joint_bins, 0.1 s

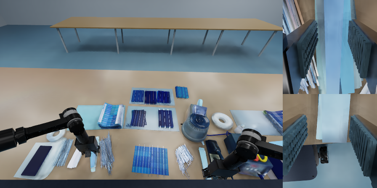R joints -41 12 -116 62 59 52, 290 -378 44, 0 0 -100, -11 -99 0, 42. L joints 30 46 -90 118 -71 -60, 419 303 37, 6 8 -100, -15 99 7, 30. Torso joints 351. Base. Camera 107 -2 839, 74 0 -68, 0 -100 0

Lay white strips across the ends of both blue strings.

127 128 129 127 127 128 128 128 130 132 124 128 132 100 128 128 128 128
